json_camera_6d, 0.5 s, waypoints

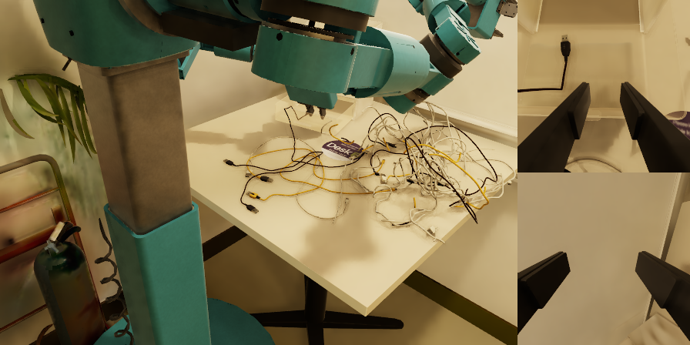R 603 -380 1080, 73 8 68, -30 93 22, 71. L 180 -184 1352, 28 47 84, 85 28 -44, 32. Camera 616, 0 -85 -53
{"right": {"position": [0.603, -0.380, 1.080], "rotation": [0.613, 0.366, -0.700, -0.303, 0.927, 0.219], "gripper": 0.071}, "left": {"position": [0.180, -0.184, 1.352], "rotation": [0.445, -0.836, 0.320, 0.851, 0.284, -0.442], "gripper": 0.032}}

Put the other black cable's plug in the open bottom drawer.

{"right": {"position": [0.603, -0.377, 1.080], "rotation": [0.612, 0.368, -0.700, -0.308, 0.926, 0.218], "gripper": 0.072}, "left": {"position": [0.180, -0.201, 1.340], "rotation": [0.446, -0.833, 0.328, 0.853, 0.284, -0.439], "gripper": 0.032}}
